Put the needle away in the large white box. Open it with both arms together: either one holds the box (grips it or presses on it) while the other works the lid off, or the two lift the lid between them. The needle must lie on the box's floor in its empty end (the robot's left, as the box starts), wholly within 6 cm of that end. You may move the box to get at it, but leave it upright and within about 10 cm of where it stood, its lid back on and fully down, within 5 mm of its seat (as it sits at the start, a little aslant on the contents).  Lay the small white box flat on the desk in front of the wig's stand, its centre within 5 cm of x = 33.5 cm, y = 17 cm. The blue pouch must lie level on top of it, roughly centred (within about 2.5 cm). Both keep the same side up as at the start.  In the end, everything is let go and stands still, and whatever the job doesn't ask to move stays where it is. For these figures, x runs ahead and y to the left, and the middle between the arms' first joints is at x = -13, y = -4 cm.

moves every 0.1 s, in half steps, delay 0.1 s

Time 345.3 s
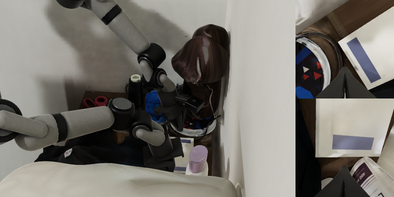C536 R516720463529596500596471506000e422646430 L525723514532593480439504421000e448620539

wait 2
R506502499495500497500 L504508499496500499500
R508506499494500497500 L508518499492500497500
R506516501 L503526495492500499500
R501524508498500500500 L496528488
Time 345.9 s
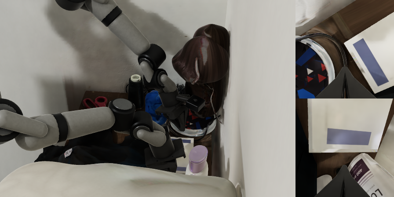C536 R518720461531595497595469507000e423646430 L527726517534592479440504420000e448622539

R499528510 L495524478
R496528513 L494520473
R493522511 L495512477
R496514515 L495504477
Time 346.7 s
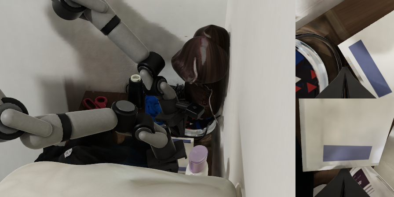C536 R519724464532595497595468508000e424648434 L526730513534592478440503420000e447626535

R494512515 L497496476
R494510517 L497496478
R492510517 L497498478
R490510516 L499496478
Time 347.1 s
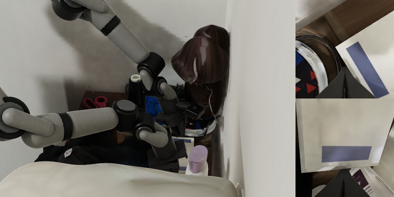C536 R520724464532595496595468507000e425648435 L526729513534592479440504420000e447626535

R492510515 L497498476
R492510513 L495498478
R492510513 L495498478
R492508513 L495500480
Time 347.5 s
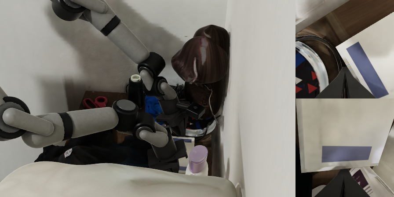C536 R520724464532595495595468507000e425648435 L526729513534592480440504420000e447626535

R491508511 L496500482
R493508511 L496498484
R493508509 L496498484
R493508511 L496500484
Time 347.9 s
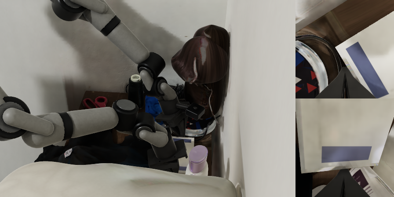C536 R520724464532595495595468507000e425648435 L526729513534592480440505420000e447626535

R493508511 L496502484
R493508511 L496500484
R493508511 L498498486
R493506511 L496500486
R493506511 L496500486
R493506511 L496502486
R493506511 L496502486
R493508511 L496500486
R493508509 L498498486
R493506511 L496500486
R494508513 L496500484
R494508515 L496500482
R494494515 L496488482
R494482515 L496474482
R494472513 L498464482
R499460520 L503462490
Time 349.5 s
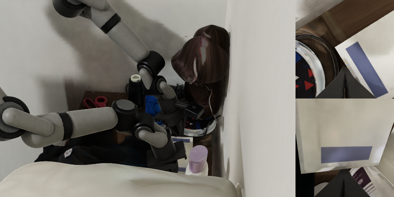C536 R518724462530595493595470506000e424647434 L525726511533592479440503420000e448623537

R503452522506496499500 L499462492502502500500
R505450520508496499500 L495460491505502503500
R506462517508496499500 L496474488
R509474519506496497500 L501490490
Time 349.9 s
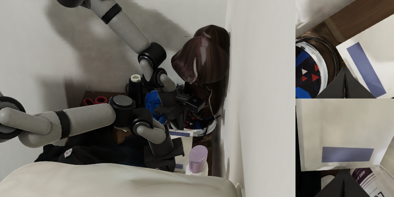C536 R516719462528596495596472505000e424646431 L526719511532593481439505421000e449618538

R509480521504496497500 L497500492
R509480521504496497500 L495502493
R509480521504496497500 L495502493
R509480521503496495500 L495502493
R509480521503496495500 L495502493
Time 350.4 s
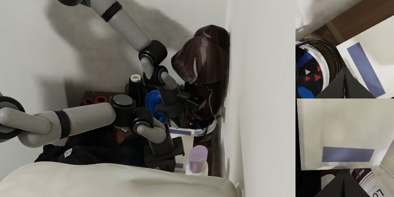C536 R516719462527596495596473505000e423644430 L526719511533593481439505421000e449616540

R509480521503496495500 L495502493
R511480523503496495500 L497502494
R511480523503496495500 L497502494
R511480523503496495500 L497502494
R511480523503496495500 L497502494
R509482521504496497500 L497502494
R509482521504496497500 L497502494
R491460521496490499500 L471502492488494502500
R475440522490484499500 L444502492477488505500
R462436530490484499500 L429502498477490505500
R456444532492486497500 L427500498480492503500
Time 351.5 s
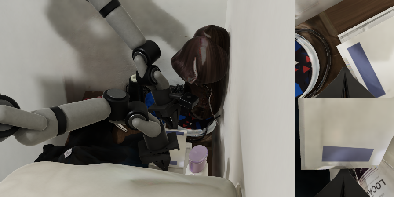C536 R511712463527596489596475512000e422641427 L516721511532591473444495417000e448614547

R471468526496490499500 L459494494488496502500
R459488524500494500500 L463492493492498499500
R442494522 L453490492494500497500
R441498526502494502500 L449496499
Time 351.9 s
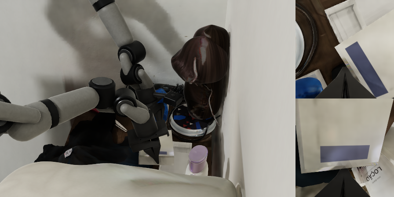C536 R502708465528595487595474515000e420637422 L504722512531590470446491416000e447611556

R453500523502494502500 L463494495494500499500
R460500520 L473490494494498497500
R460502520 L473492494
R466502519500496502500 L479492493
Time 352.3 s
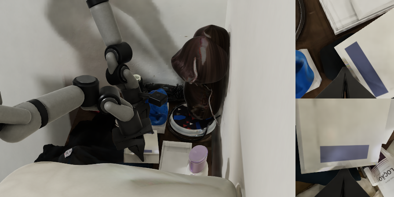C536 R495708466528595487595474517000e417636419 L496723513531590469447489416000e446609561

R472500518 L485492492
R480500519 L493492491
R488500518 L499494490494500499500
R488502518 L500498488494502499500
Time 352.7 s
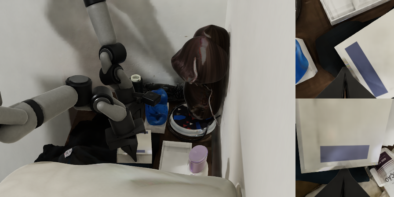C536 R492709467528595486595475517000e416636418 L493723514531590469447489416000e445609562

R486504518 L498502488
R488508516503496504500 L498504488
R490510516 L500504486
R490512516 L498508486494502501500
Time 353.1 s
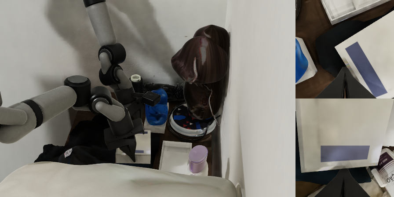C536 R491709467528595486595475517000e416636418 L493724514531589468448488415000e445609562

R490510516 L498506488494502501500
R492508515 L498504488
R492508515 L498502488
R492508515 L498502488
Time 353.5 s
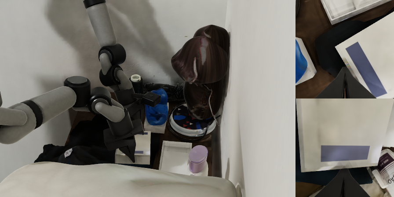C536 R490710467527595486595475517000e415636418 L493724514531589467448487416000e445610562

R492508515 L498502488
R492506515 L498502488
R492506515 L498500488
R492506515 L498502488
R492506515 L498502488
R492506515 L498500488
R494506515 L498500488
R494506515 L498500488
R494506515 L498500488
R494506515 L498500488
R490514514505500503500 L500500488500506502500
R486520512506504503500 L500500488504510501500
R486516500506504503500 L502500500504510499500
R484508488505500503500 L502502514
R483504480503498506500 L501496520
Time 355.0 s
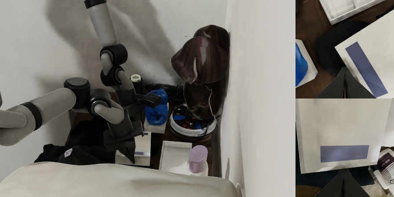C536 R490710467528595488595473515000e414637418 L493724514529590468444489418000e445609562

R486500472 L502490530
R492498471 L508474529
R496494472 L517458524
R501496476 L542458510
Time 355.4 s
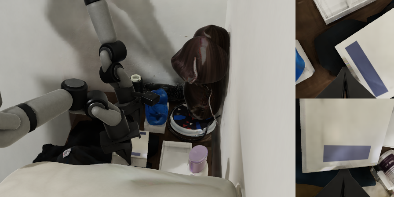C536 R487711465526596490596476516000e412636416 L492720513527590465442487420000e445607562

R503496481 L564464497504496497500
R506496483 L566472495504496497500
R506496483 L563484489509498495500
R504496483 L567496491517500494500
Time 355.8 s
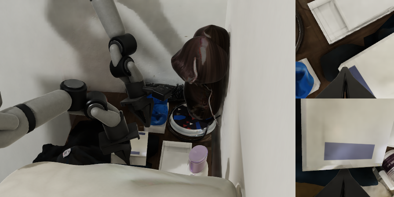C536 R487710465526596490596476516000e412636415 L502714508528590466442488419000e446605557

R502498486 L554500495515500494500
R503498492 L542512496519502493500
R503498495 L543522504525504492500
L547520506525502490500
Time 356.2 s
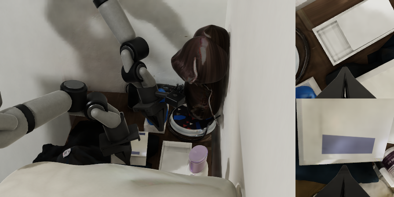C536 R488710463526596489596476515000e412635415 L512715503531592475439498421000e448608547

L527510508517500494500
L522510513516500496500e499512466
L529510520517500494500
L530508516515500494500
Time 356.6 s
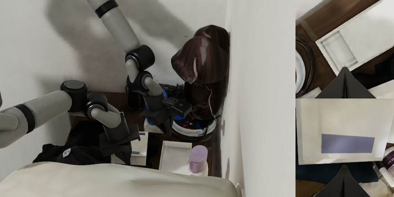C536 R488710463526596489596476515000e412635415 L516716500534592481438507422000e448611539

L520510513512500496500
L516510516510498497500
L519508524510498497500
L519506524512498496500
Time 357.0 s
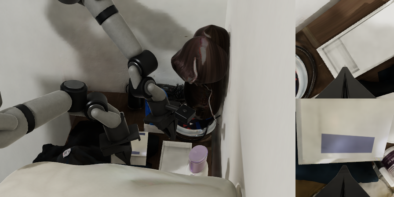C536 R488710463526596489596476515000e412635415 L519718498535593485437512423000e448615533

L519506522512498496500
L517506520510498497500
L515506522508498497500
L514504526506498499500
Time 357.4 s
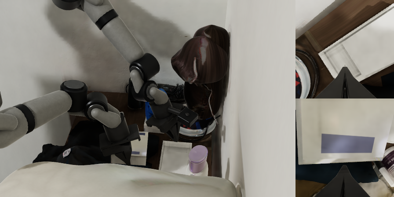C536 R488710463526596489596476515000e412635415 L520718496536593488436515424000e447617530

L512502529506498499500
L510500531506496497500
L510500529506496497500
L512500531506496497500
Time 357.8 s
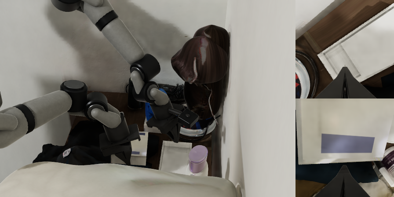C536 R488710463526596489596476515000e412635415 L520719496535593488435514425000e447617529

L515498532506496497500
L510500525506496497500
L505502520
L504502512
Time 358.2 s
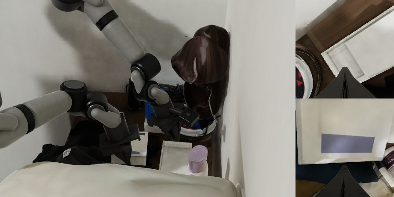C536 R488710463526596489596476515000e412635415 L521718498536593490437517424000e447617530

L501502506
hold
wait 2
L502518502
L502532502500502500500
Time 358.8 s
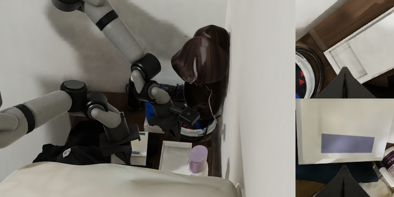C536 R488710463526596489596476515000e412635415 L522719500537592491438518424000e447618529

L499538496
L494528487
L496522482
L502516488
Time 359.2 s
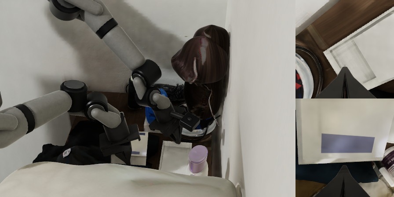C536 R488710463526596489596476515000e412635415 L522725501537593492438518424000e446624527

L501516490
L498516486
L500516488
L500516488
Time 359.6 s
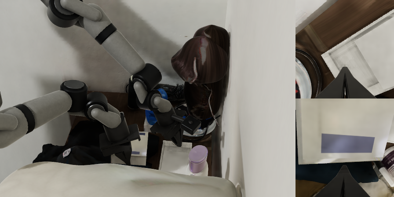C536 R488710463526596489596476515000e412635415 L524728502537593493438519424000e445627524

L498512486
L496506486
L496502486
L499500490
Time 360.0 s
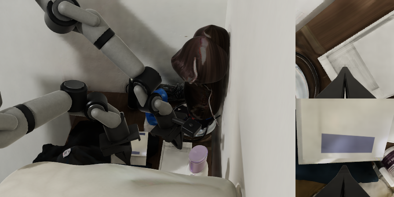C536 R488710463526596489596476515000e412635415 L524730501537593492438518424000e444629522

L499500490
L497500490
L497500494
hold
